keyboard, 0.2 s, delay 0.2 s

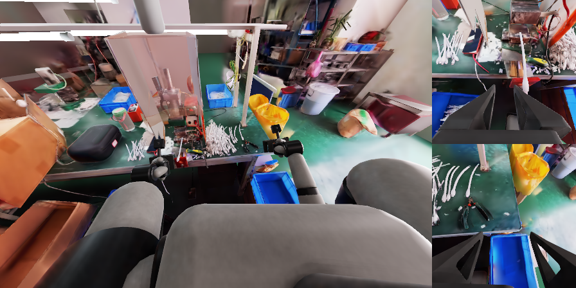R 338 518 504, 12 66 74, 98 -20 3, 89. L -248 504 378, -10 66 74, 99 0 13, 35. Base. Camera 630, 0 72 70, 100 0 0

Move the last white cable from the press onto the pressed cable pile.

L> d10 s1 e1
